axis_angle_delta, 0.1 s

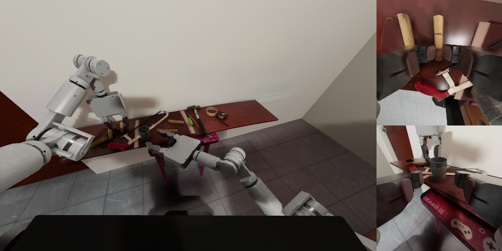R 523 199 65, 56 79 -27, 81 -58 -2, 97. L 649 464 14, 7 4 -100, 36 -93 -1, 20. Base. Camera 59 0 633, 71 0 -70, 0 -100 0

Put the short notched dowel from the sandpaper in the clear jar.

right rotation: -0.30 -0.83 0.46 0.1
left position: 0.0 0.0 0.0; gripper: 1.7
base: 0.0 0.0 0.0
